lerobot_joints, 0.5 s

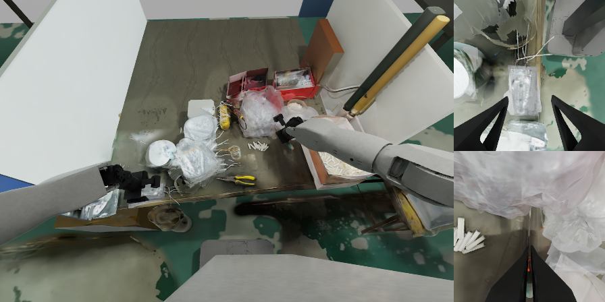R joints -51 -36 88 63 -72 -42 -15, 663 -240 45, 33 -5 -94, 44 -88 20, 4. L joints 41 78 -87 -103 10 22 39, 363 400 116, 1 -17 -99, -100 -10 0, 75. Torso joints -96. Base. Head 0 63. Camera 160 58 880, 45 0 -89, -1 -100 -1
{"right_j1.pos": -51.1, "right_j2.pos": -35.8, "right_j3.pos": 87.8, "right_j4.pos": 63.0, "right_j5.pos": -72.4, "right_j6.pos": -42.2, "right_j7.pos": -14.9, "right_grip.pos": 5, "left_j1.pos": 40.7, "left_j2.pos": 77.6, "left_j3.pos": -86.9, "left_j4.pos": -103.0, "left_j5.pos": 10.4, "left_j6.pos": 22.1, "left_j7.pos": 38.9, "left_grip.pos": 84, "t1.pos": -96.4, "forward.pos": 0.0, "left.pos": 0.0, "turn_left.pos": 0.0, "pan.pos": 0.0, "tilt.pos": 62.7}

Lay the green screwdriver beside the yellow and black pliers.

{"right_j1.pos": -50.5, "right_j2.pos": -37.3, "right_j3.pos": 86.4, "right_j4.pos": 67.1, "right_j5.pos": -74.0, "right_j6.pos": -42.1, "right_j7.pos": -17.9, "right_grip.pos": 0, "left_j1.pos": 40.7, "left_j2.pos": 77.6, "left_j3.pos": -86.9, "left_j4.pos": -103.0, "left_j5.pos": 10.4, "left_j6.pos": 22.1, "left_j7.pos": 38.9, "left_grip.pos": 84, "t1.pos": -96.4, "forward.pos": 0.0, "left.pos": 0.0, "turn_left.pos": 0.0, "pan.pos": 0.0, "tilt.pos": 62.7}
